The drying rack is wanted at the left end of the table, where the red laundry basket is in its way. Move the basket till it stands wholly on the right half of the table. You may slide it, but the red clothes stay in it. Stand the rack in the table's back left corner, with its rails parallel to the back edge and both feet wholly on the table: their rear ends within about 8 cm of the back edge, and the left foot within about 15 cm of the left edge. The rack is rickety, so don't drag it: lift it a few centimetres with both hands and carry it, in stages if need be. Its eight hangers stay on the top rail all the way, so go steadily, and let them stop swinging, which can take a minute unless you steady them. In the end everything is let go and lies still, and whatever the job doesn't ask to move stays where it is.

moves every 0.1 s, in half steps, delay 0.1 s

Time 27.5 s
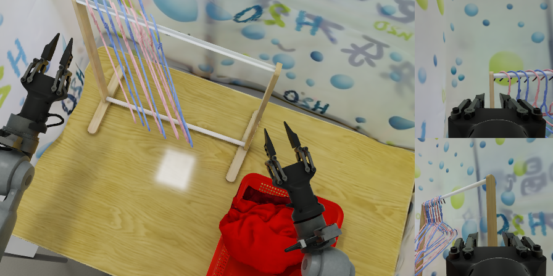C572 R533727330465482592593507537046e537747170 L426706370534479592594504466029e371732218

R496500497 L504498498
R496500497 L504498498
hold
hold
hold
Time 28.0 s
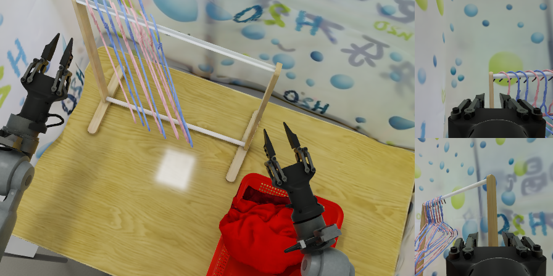C572 R533727329465482592593507537046e536747170 L426705370534479592594504466029e371732218

hold
hold
hold
hold
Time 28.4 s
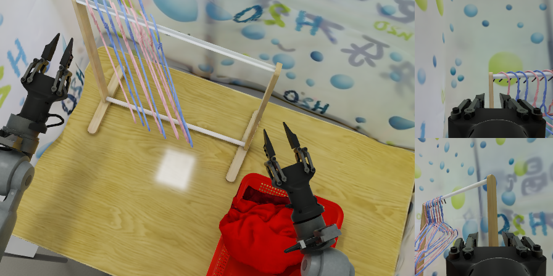C572 R533727329465482592593507537046e536747170 L426705370534479592594504466029e371732218

hold
hold
hold
hold
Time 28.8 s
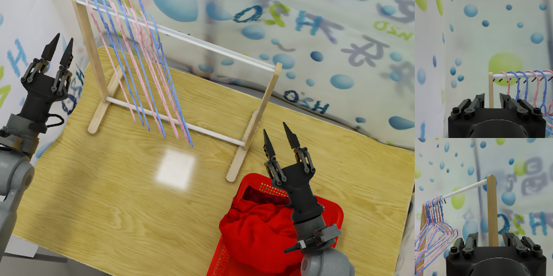C572 R533727329465482592593507537046e536747170 L426705370534479592594504466029e371732218

hold
hold
hold
hold
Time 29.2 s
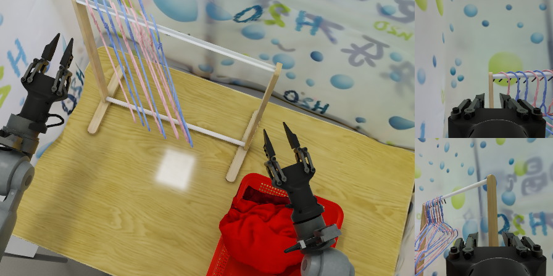C572 R533727329465482592593507537046e536747170 L426705370534479592594504466029e371732218

done
